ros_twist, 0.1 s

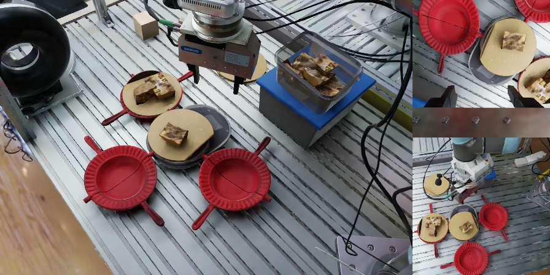R 516 38 203, 0 0 -100, 86 51 -1, 76. Camera 141 399 729, 44 -39 -81, -65 -76 2

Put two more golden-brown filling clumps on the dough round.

twist: {linear: {x: -0.015, y: -0.050, z: 0.049}, angular: {x: 0.00, y: 0.00, z: 0.17}}
gripper: {position: 0.078}
